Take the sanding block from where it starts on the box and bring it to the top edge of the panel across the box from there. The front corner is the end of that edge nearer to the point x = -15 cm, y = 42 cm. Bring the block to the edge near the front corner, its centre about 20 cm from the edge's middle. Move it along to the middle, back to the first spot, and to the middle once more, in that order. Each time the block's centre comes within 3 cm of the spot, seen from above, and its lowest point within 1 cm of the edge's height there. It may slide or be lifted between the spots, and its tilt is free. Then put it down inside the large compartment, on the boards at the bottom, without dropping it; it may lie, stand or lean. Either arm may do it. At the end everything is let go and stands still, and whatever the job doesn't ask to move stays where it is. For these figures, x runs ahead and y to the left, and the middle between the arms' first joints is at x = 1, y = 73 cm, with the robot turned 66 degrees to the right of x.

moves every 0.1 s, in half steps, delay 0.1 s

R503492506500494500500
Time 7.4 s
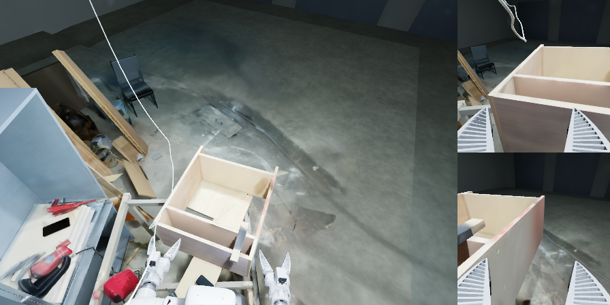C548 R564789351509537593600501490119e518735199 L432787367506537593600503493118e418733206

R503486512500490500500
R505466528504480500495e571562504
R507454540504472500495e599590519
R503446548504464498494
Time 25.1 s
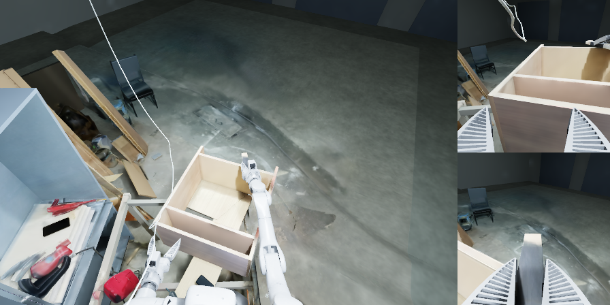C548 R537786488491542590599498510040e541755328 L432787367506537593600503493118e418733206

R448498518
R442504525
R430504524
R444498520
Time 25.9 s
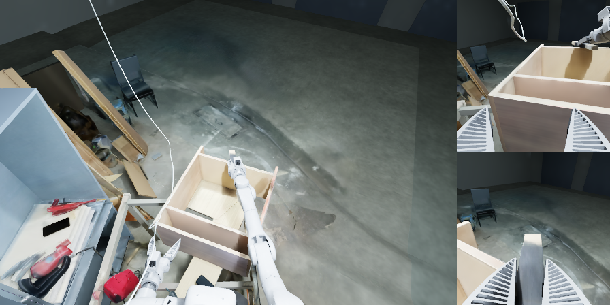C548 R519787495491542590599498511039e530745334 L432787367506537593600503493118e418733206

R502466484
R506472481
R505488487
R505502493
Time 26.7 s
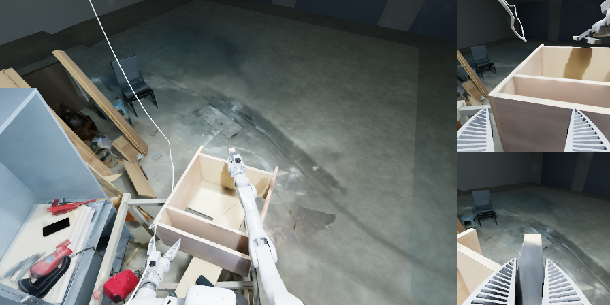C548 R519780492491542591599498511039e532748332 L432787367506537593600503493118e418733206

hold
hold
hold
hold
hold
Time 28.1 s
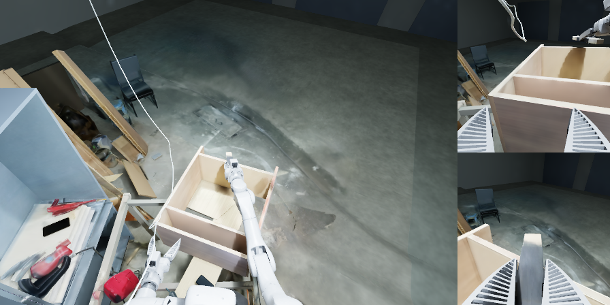C548 R512778480490543590599498513039e531756325 L432787367506537593600503493118e418733206

R470532429488496499490
R487522455492498499490
R492538463490498499490
R495556458484496498490
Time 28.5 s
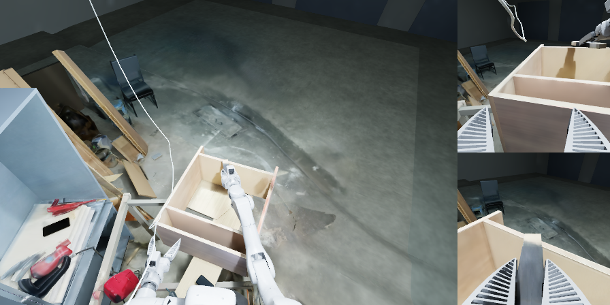C548 R508783469488549586599498515039e530761320 L432787367506537593600503493118e418733206

R496568450479496496490
R498542468486498498490
R504548479486498498490
R512562483482498498490e520490518
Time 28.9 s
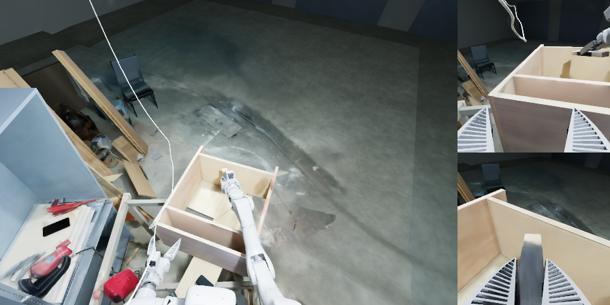C548 R508793462487558580598497517039e531761320 L432787367506537593600503493118e418733206

R520572484477498497490e523484526
R523546493487500495490
R515546494490500497490
R511562491486498498490
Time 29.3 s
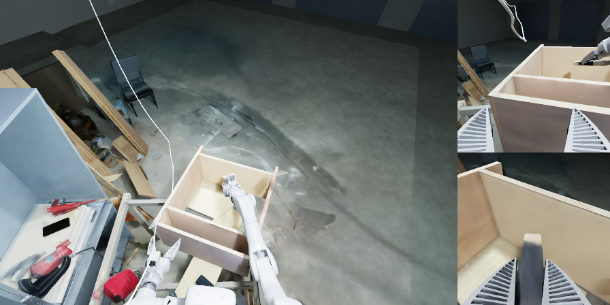C548 R511806459488568572598498519039e533759323 L432787367506537593600503493118e418733206

R515572490483498496490
R510542497490498497490
R508544499494500499490
R506558499494500501490
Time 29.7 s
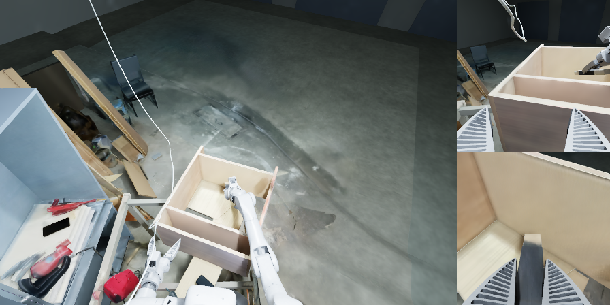C548 R513816458489574566598497520039e534757325 L432787367506537593600503493118e418733206

R509576495492500499490
R508548499
R506546501e510502501
R506558501e510504499
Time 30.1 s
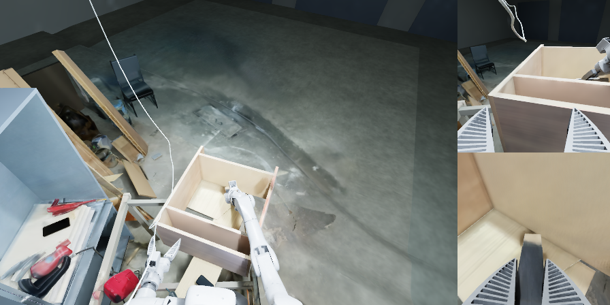C548 R514828457489577563598498520039e535756326 L432787367506537593600503493118e418733206

R514576500498500498490
R508576497
R506568499
R503560492
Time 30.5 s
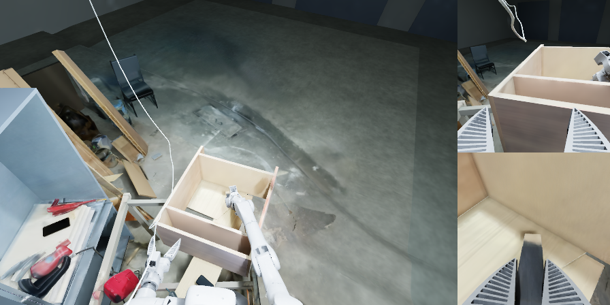C548 R515843457489577562598498520039e535757326 L432787367506537593600503493118e418733206

R504554483498500500490
R502540484
R504534481
R500530480496500498490
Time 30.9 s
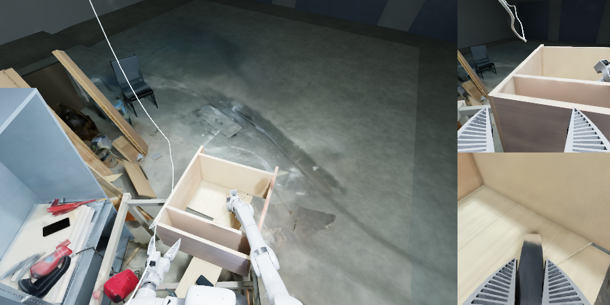C548 R516850455489578562598498520039e535757325 L432787367506537593600503493118e418733206

R503532477
R504528481
R502520486
R503520488496498498490
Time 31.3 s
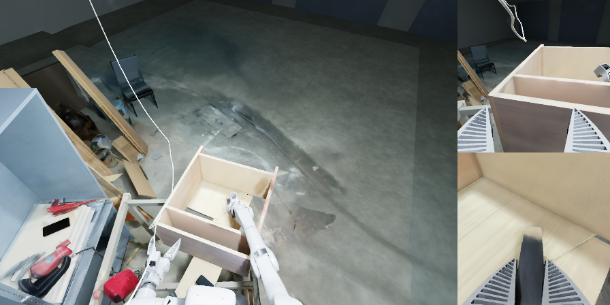C548 R517854452489579561598498520039e535758324 L432787367506537593600503493118e418733206

R503518488
R501514492
R501512494
R501514492
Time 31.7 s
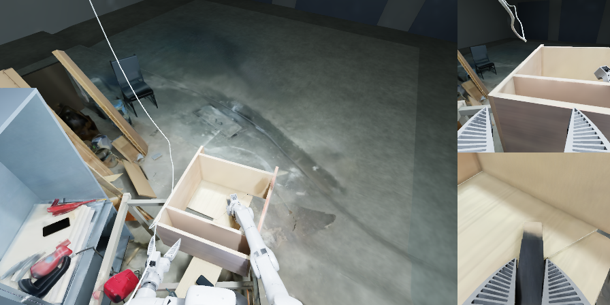C548 R517857451489580560598498520039e534758324 L432787367506537593600503493118e418733206

R501516490498500498490
R501516490e492494503
R499510494
R498504498
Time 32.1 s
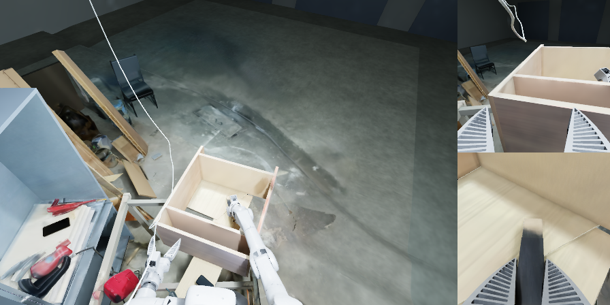C548 R518858450490580559598497520039e534758324 L432787367506537593600503493118e418733206

R496504496
R496502498
hold
hold
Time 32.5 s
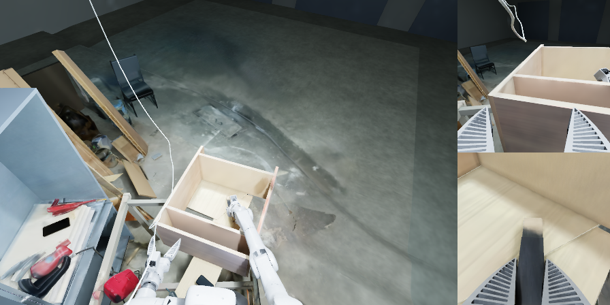C548 R518859449490580559598497520039e533758324 L432787367506537593600503493118e418733206

hold
R500500500498500500520
R500500500498500500520
R500496502500500500514
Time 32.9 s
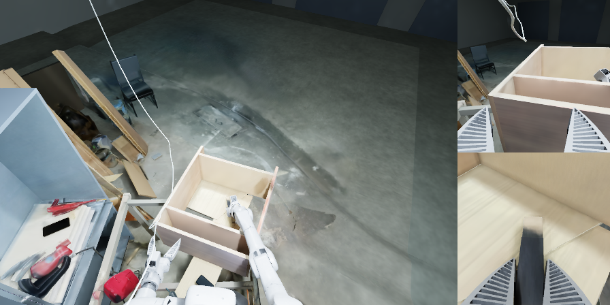C548 R517859449490581558598497521049e533758324 L432787367506537593600503493118e418733206

hold
R504504498
R506506495
R504502498
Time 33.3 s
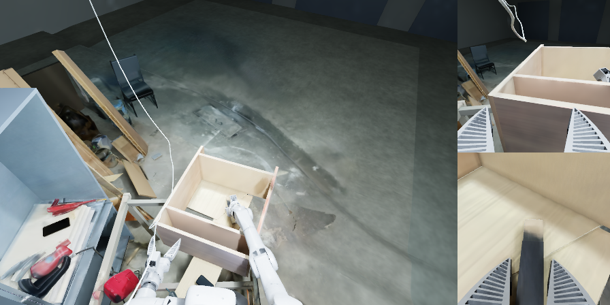C548 R517859449490581558598497521056e533758324 L432787367506537593600503493118e418733206

R502486498500500500515
R501476494500500500515
R499452490500500500509
R498436486502500502500
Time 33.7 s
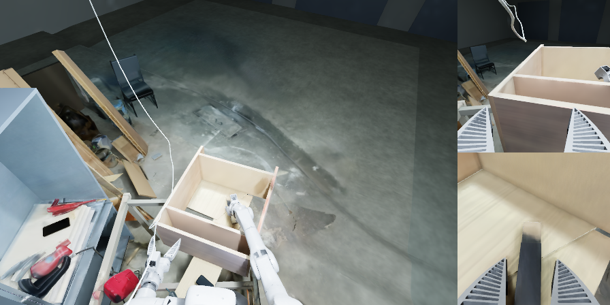C548 R518855449490581559598497521069e535760323 L432787367506537593600503493118e418733206

R497420488506500503500
R498418486510500503500
R495408489515500504500
R495404489517498506500
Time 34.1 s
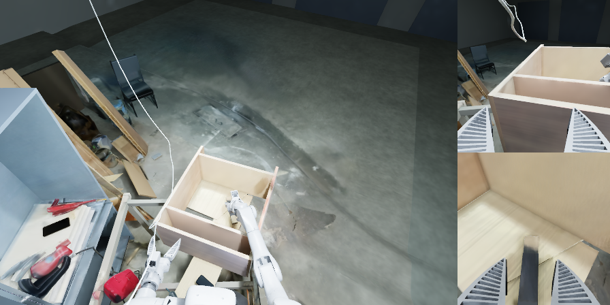C548 R518838448489577563598497520070e538766317 L432787367506537593600503493118e418733206

R493408491517498504500
R495416493517500504500
R493440493513500505500
R495464493506498503500
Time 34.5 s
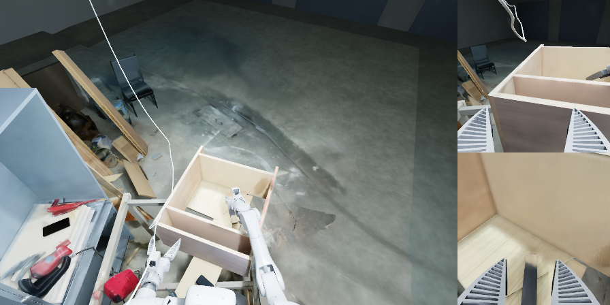C548 R517819447487568572598498520070e540770311 L432787367506537593600503493118e418733206

R497486494
R498496498
R496500498
R494500499
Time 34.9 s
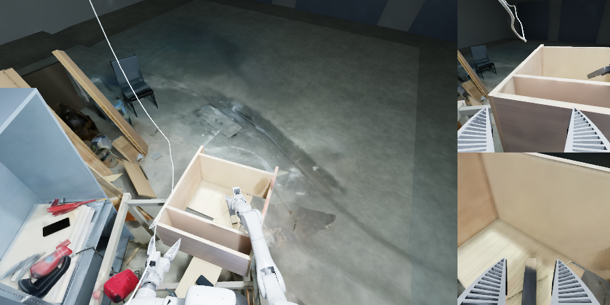C548 R517816447486567573598498520070e541771310 L432787367506537593600503493118e418733206

R494500499
R494500499
R496500498
hold
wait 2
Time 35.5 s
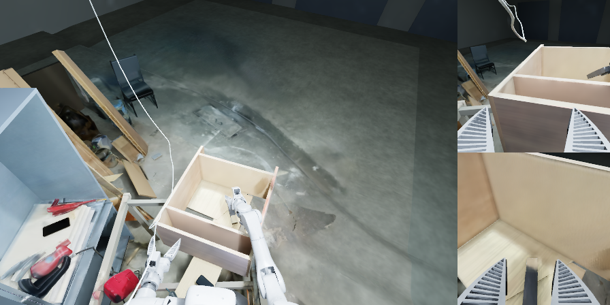C548 R517816447486567573598498521070e541771310 L432787367506537593600503493118e418733206

hold
hold
hold
hold
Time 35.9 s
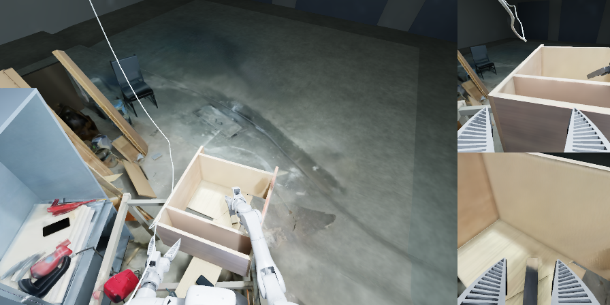C548 R517816446486567573598498521070e541771310 L432787367506537593600503493118e418733206

hold
hold
hold
hold
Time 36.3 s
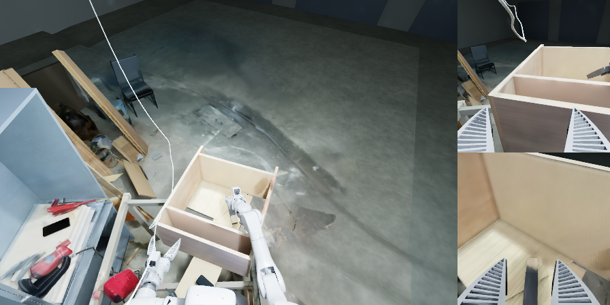C548 R517816447486567573598498521070e541771310 L432787367506537593600503493118e418733206

done
